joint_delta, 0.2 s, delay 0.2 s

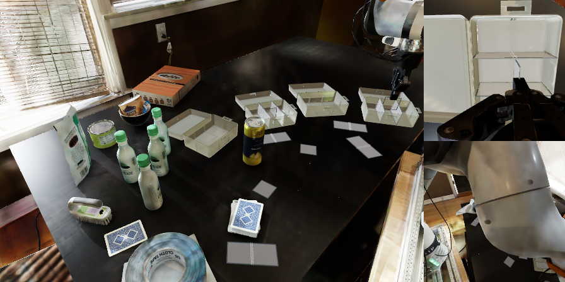R joints -28 44 -42 -115 46 142 -116, 192 -557 88, -3 -2 -100, -31 95 -1, 1. Camera 195 495 546, 49 -63 -60, -80 -60 -3

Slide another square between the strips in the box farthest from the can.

R483523521514515512491499
